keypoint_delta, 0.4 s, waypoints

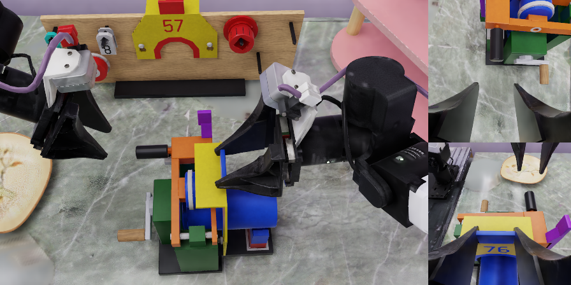R 9 471 246, -99 10 -6, -6 0 100, 44. L -167 501 306, 84 54 -2, 4 -10 -99, 45. Camera 706, -1 86 51, 100 1 0

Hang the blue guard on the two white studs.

R495501501499499514501499486 L500500500500499495500500504
